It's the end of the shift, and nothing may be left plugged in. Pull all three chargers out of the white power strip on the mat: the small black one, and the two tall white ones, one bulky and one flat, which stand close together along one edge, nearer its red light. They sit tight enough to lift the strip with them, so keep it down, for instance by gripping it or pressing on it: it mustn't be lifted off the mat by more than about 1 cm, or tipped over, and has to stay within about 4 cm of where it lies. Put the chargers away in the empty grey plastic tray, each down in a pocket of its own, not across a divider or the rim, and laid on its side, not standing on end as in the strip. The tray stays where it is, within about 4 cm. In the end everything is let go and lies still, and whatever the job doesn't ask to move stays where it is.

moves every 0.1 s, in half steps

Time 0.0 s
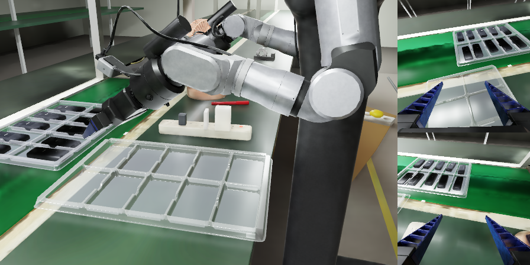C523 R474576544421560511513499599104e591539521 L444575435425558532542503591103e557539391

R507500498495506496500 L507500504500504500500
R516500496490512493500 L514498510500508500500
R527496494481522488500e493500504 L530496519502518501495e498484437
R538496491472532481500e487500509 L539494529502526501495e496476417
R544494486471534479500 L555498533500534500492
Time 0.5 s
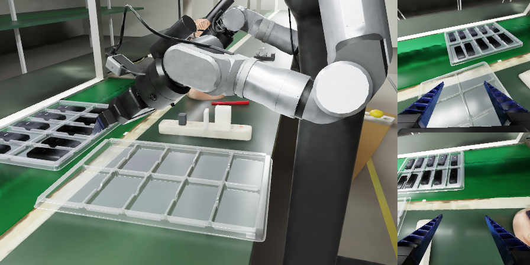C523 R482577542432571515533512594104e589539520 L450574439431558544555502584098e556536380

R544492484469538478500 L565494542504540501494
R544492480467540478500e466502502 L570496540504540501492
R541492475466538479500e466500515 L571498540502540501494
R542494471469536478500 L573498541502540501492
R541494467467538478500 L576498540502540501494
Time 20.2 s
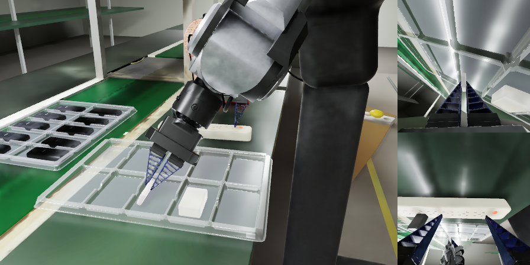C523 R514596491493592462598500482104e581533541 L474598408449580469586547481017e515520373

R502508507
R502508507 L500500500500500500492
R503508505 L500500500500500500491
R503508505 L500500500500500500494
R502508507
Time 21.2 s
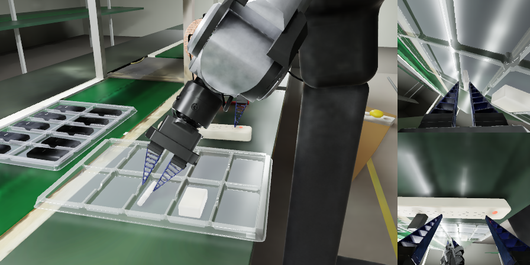C523 R514596491493592462598500482104e581533541 L474597408449580469586547481028e515520372

R503508505 L500490500500500500513
R503508505 L500482500504502499507
R502508507 L500476500507504498500
R502508507 L501468517519508493500
R503508505 L507462533529512488500
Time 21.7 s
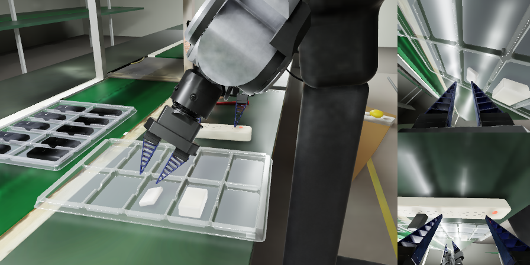C523 R514596491493592462598500482104e581533541 L474592411451585479587546482037e514516367

R503508505 L510466566539512482500
R502508507 L514478592544512478500
R502508507 L512484606549510477500
R503508505 L512488606549510475500
R503508505 L512490606547510475500
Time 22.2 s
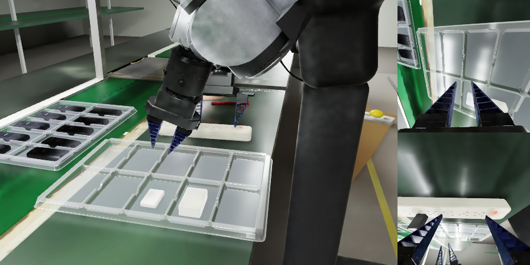C523 R514596491493592462598500482104e581533541 L479587436472593522594531489037e512509362

R502508507 L509490601547510475500
R502508507 L509490603547510475500
R503508505 L507490600547508475500
R503508505 L508490605547508475500
R502508507 L509492603545508474500
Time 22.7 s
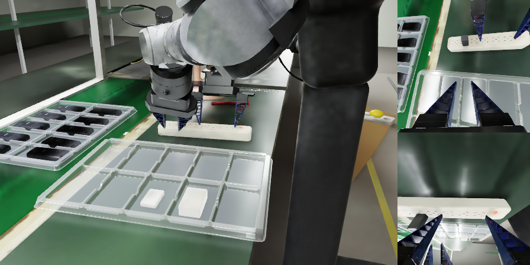C523 R514596491493592462598500482104e581533541 L484584465498578562599512488037e511510365

R502508507 L508492598545508476500
R503508505 L507496594543508475500e505550554
R503508505 L503500566530504482500e511548547
R502508507 L500500542519500487500
R502508507 L499502516508500494500
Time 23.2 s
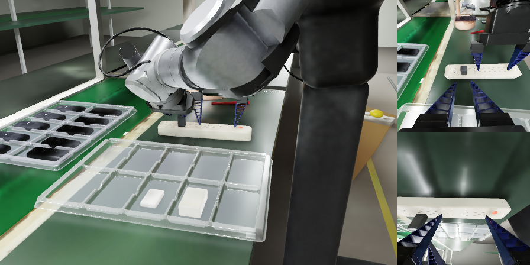C523 R514596491493592462598500482104e581533541 L486583483512557581599501484037e512519375

R503508505 L498500506
R503508505 L497502497
R502508507
R502508507
R503508505
R503508505
R502508507
R502508507
R503508505 L502508509500498500500
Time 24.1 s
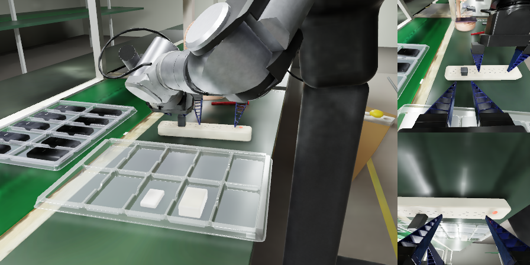C523 R514596491493592462598500482104e581533541 L485583484512557582599500485037e513522376

R503508505 L505516518
R502508507 L509528534
R502508507 L508536544
R503508505 L505522531
R503508505 L504516522
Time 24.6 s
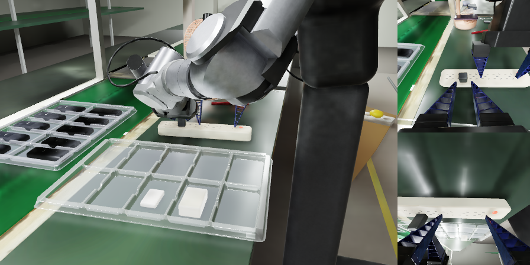C523 R514596491493592462598500482104e581533541 L487589491512557582599500486037e513525383

R502508507 L501518525
R502508507 L503514524
R503508505 L500510513
R503508505 L500504506500498500472
R502508507 L501500504502500501472
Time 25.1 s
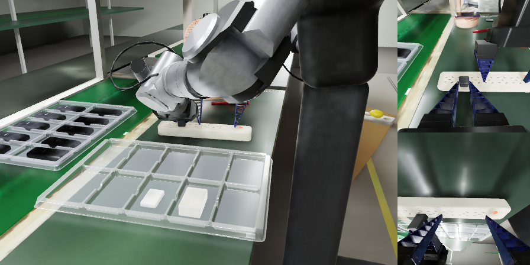C523 R514596491493592462598500482104e581533541 L488592494511557581599500487025e512525386

R502508507 L501498502502500501482
R503508505 L499498502502500501487
R503508505 L499498502500500500487
R503508505 L499498502500500500487
R502508507 L499494502e506504502
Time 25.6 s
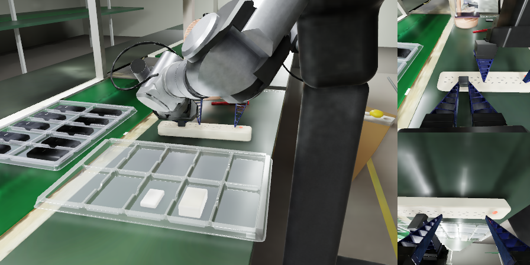C523 R514596491493592462598500482104e581533541 L488592495511557581599500487022e512525386

R502508507 L499490502e504502499
R503508505 L499486502
R503508505 L499482504
R502508507 L501476504
R504508507 L500468506
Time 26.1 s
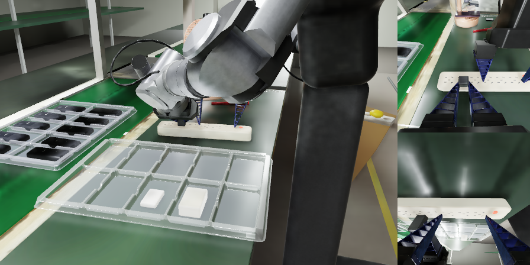C523 R514596491493592462598500482103e581533541 L488591493510558581599500487022e512525385

R504508507 L500462508
R504508507 L499462510
R504508507 L500474508
R504508507 L499490502
R504508507
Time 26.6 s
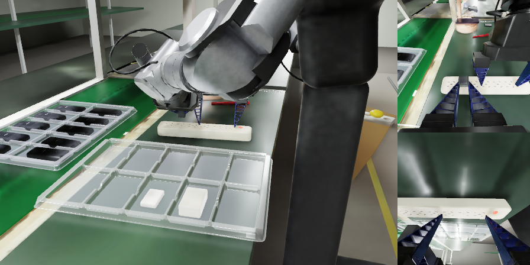C523 R514596491493592462598500482103e581533541 L488585495511557582599500487022e510523383

R504508507
R504508507
R504508507
R504508507
R504508507
R504502507 L497496489498500501490
R504494507 L493494475496500501490
R503478509 L484496443482502503490
R500462506 L475498417472502504490
R500448515 L463500401460504509490
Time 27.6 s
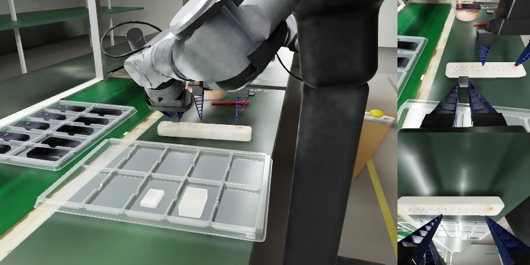C523 R515591493494593464598499482103e581532543 L483585481510570571599500486022e507516377

R501442525 L461504392451504510490
R500440534 L456504391448504512490
R502442536e497468551 L458506389449504510490
R500456527e497466553 L456506389449504510490
R498472520 L456506389449504510490
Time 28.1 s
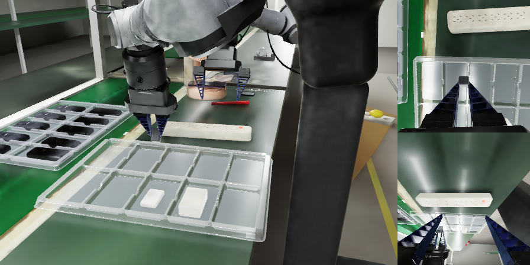C523 R516578500494593464598499482103e580527552 L473587451504595531598501483022e498504375

R501486504 L454506388449504510490
R499494502 L454508384447502509490e484488520
Re497482522 L454506384447502509490e486496525
Re496478528 L458508389447502509490
L462514403449502510490
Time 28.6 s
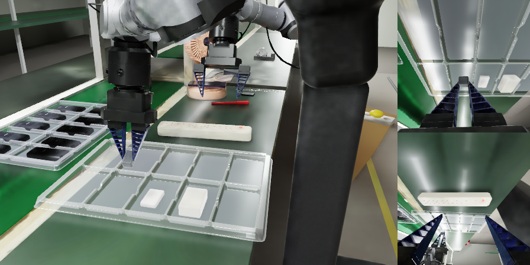C523 R516577501494593464598500481103e579524556 L461589421496599484598501480022e494501381

L470524420454502507490
L483536451461500505490
L492542472467500507490
Re499484518 L498538491480500504490
Re499484518 L499530496489500501490
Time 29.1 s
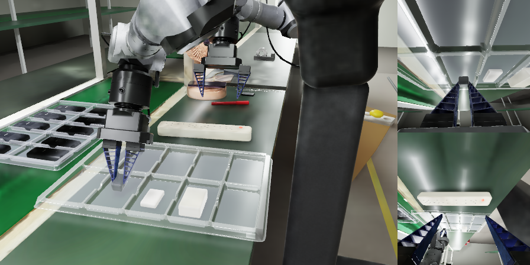C523 R516577500493593464598500482103e579523557 L458598412491590457598500479022e493506393

L496518499
L499512502
L498506499
hold
hold
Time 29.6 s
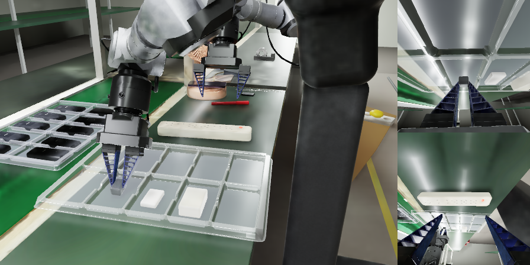C523 R516577500493593464598500482103e579522558 L458599412491589456598500479022e493507395

hold
hold
hold
hold
L500500500500500500516
L500500500500500500516
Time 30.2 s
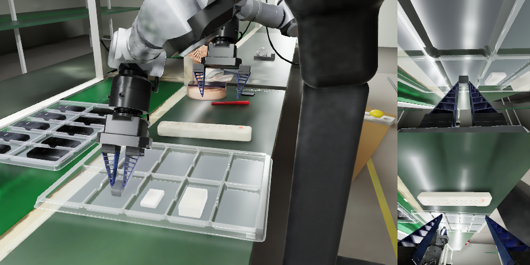C523 R516577500493593464598500482103e579522558 L458600412491589456598500479030e493507395

L500500500500500500513
hold
hold
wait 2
L500492500502500501500
L500484500504500499500
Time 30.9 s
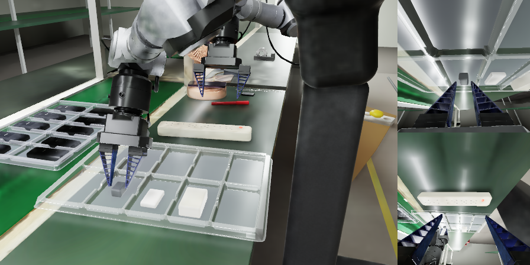C523 R516577500493593464598500482103e579522558 L458599412491590457598500479037e493506394

L500466500511500497500
L501452502516500496500
L499436504520500496513
L503430505525500495513
L499428504524500497522
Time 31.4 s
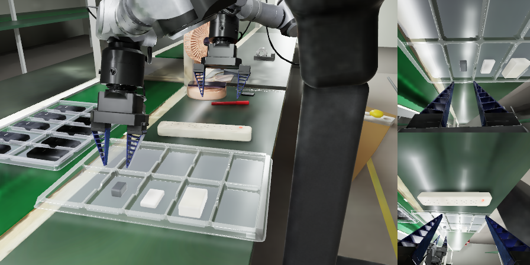C523 R516577500493593464598500482103e579522558 L458585412495596472598500480052e492498382

L501434504521500498516
L499452504515500498514
L499468502511500499506e501470477
L501484504e499480489
L496492501
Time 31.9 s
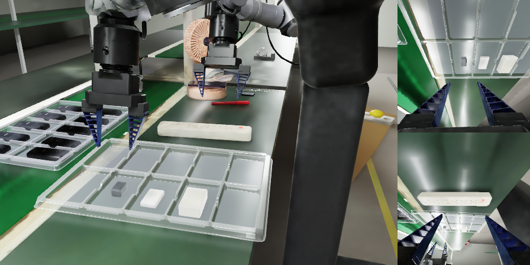C523 R516577500493593464598500482103e579522558 L458576412496598482598500480068e493491374

hold
hold
hold
hold
hold
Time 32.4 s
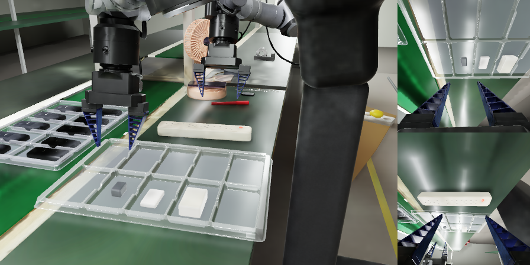C523 R516577500493593464598500482103e579522558 L458576412496598482598501480068e493491374

hold
hold
hold
hold
hold
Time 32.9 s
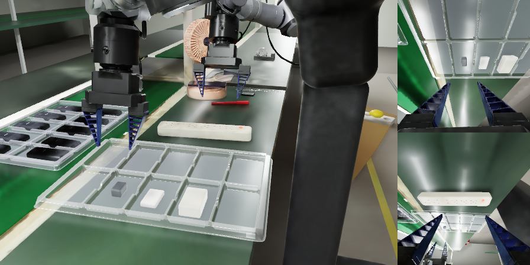C523 R516577500493593464598500482103e579522558 L458576412496598482598501480068e493491374

hold
hold
hold
hold
hold
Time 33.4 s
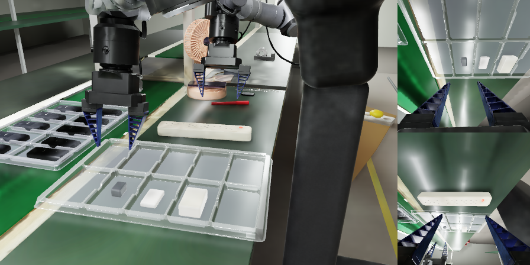C523 R516577500493593464598500482103e579522558 L458576412496598482598501480068e493491374

done
